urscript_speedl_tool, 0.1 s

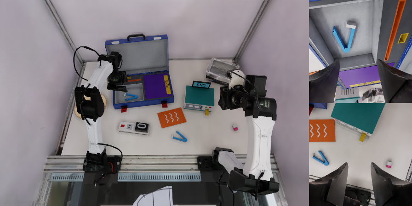R 301 678 398, -18 71 68, 97 0 25, 37. L -205 847 616, -1 99 11, -2 -11 99, 64. Camera 962, -2 86 50, 100 3 0

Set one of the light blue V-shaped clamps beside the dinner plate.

speedl(in_tool([0.000, 0.000, 0.000, 0.00, 0.00, 0.00]), a=5) # right
rq_move(140) # right
speedl(in_tool([0.006, -0.017, 0.016, 0.08, -0.01, 0.00]), a=5) # left
rq_move(61) # left
